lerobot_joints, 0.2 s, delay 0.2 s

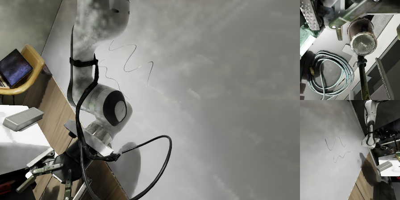R joints -8 29 -12 -126 -32 108 -23, 298 -257 104, -74 -35 -57, 42 -91 0, 89. Camera 146 -447 510, 84 49 -25, 54 -65 53
{"j1.pos": -8.0, "j2.pos": 29.0, "j3.pos": -11.9, "j4.pos": -125.6, "j5.pos": -31.9, "j6.pos": 108.3, "j7.pos": -22.6, "grip.pos": 100}

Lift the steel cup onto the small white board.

{"j1.pos": -9.3, "j2.pos": 33.9, "j3.pos": -12.8, "j4.pos": -127.5, "j5.pos": -33.6, "j6.pos": 115.1, "j7.pos": -20.2, "grip.pos": 100}
